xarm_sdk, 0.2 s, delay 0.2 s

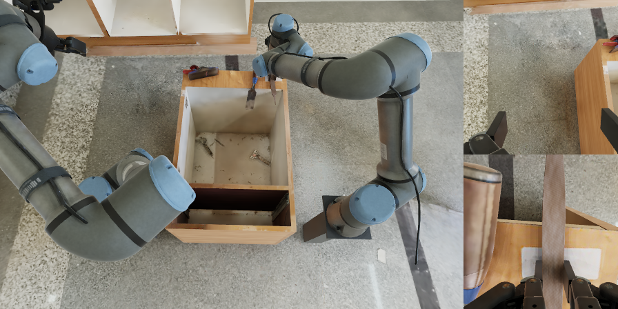R 642 -172 13, -1 -1 -100, 7 -100 1, 21. L 377 495 423, 47 -1 -88, 1 -100 2, 88. Camera -214 10 1065, 40 0 -92, 2 -100 1
right.set_servo_cartesian([642.0, -172.1, 12.9, 179.5, 0.4, 4.1])
right.set_gripper_position(206)
left.set_servo_cartesian([377.0, 494.9, 423.1, 178.9, -27.8, 0.9])
left.set_gripper_position(850)

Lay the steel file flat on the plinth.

right.set_servo_cartesian([642.5, -171.8, 17.0, 179.5, 0.2, 4.1])
right.set_gripper_position(43)
